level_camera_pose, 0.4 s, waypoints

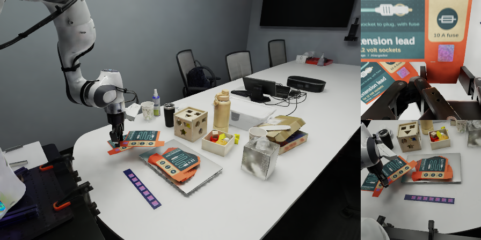R -301 533 859, -4 100 1, -3 1 -100, 49. Camera 629, -1 44 90, 100 2 0
R425633465496600501497501400049

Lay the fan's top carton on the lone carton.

R413643473496600496555499417039
